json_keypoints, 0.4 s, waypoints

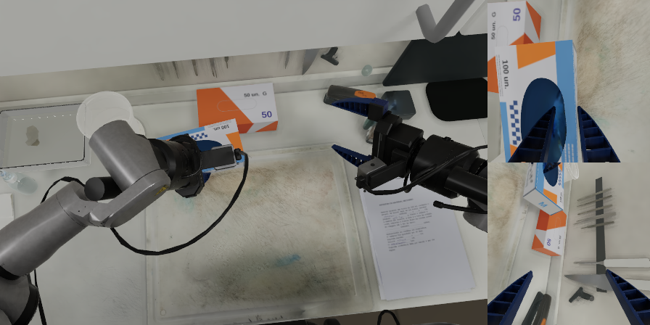R 441 -189 224, 61 66 -44, 50 10 86, 102. L 420 94 121, 26 -31 -92, -97 -13 -23, 31. Camera 168 30 869, 32 -3 -95, -10 -99 0
{"right": {"points": [367.3, -268.4, 277.0, 410.3, -195.8, 172.3, 471.3, -183.2, 276.7]}, "left": {"points": [389.5, 130.8, 230.5, 395.9, 90.3, 114.9, 445.0, 96.9, 126.5]}}

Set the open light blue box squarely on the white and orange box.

{"right": {"points": [367.1, -268.3, 277.1, 410.0, -195.7, 172.1, 471.3, -183.0, 277.0]}, "left": {"points": [485.3, 63.9, 229.4, 504.1, 23.9, 117.3, 523.5, 24.8, 122.1]}}
